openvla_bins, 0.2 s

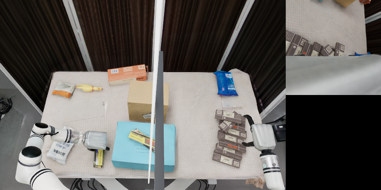R 441 153 1055, -48 -8 87, 1 -100 -9, 106, tips -24 62 142, -31 155 142, -31 76 88, -43 78 70, -59 76 60. L -213 266 1187, -3 66 75, 100 0 4, 40, tips -1 88 123, 17 120 148, 19 75 87, 34 77 76, 49 78 63. Camera 1200, -1 -49 -87

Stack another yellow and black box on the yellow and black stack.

128 128 128 128 128 128 255 128 128 128 128 128 128 128 128 128 128 128 128 128 128 128 128 128 128 128 128 128 40 128 128 128 128 128 128 128 128 128 128 128 128 128 128 128
